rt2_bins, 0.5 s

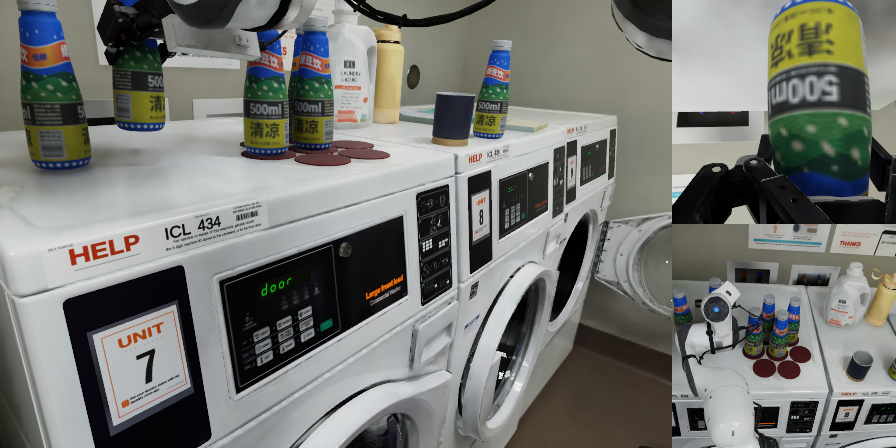R 899 91 138, 80 8 -60, -7 100 5, 63. Camera 202 432 145, 61 -72 -33, -75 -66 5

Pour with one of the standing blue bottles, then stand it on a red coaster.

0 75 120 145 162 139 122 186
